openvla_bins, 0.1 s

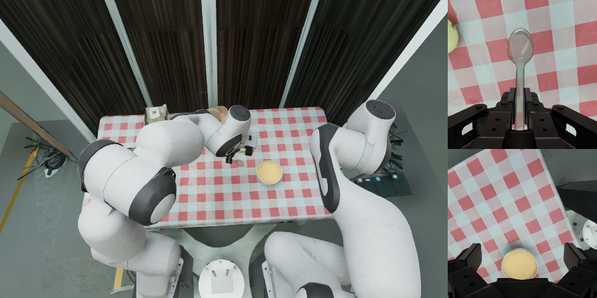R 373 52 924, -1 45 89, -38 82 -42, 85. L 23 34 1131, -9 46 88, -16 87 -47, 8. Camera 1160, 0 -48 -88

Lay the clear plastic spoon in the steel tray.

128 128 128 128 128 128 255 116 127 129 128 129 125 1
